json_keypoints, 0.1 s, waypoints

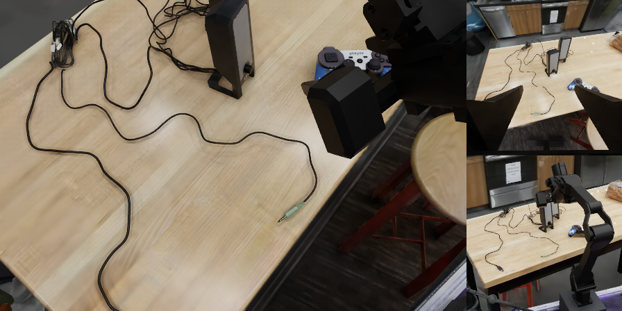R 348 -4 271, 75 -2 -66, -3 -100 -1, 86. Camera 224 247 580, 35 -30 -89, -65 -76 0
{"arm": {"points": [257.8, -2.2, 350.2, 349.4, 48.6, 271.2, 346.3, -57.4, 270.5]}}

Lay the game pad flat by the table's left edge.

{"arm": {"points": [277.8, -14.6, 350.2, 362.0, 35.5, 263.0, 364.1, -70.3, 268.7]}}
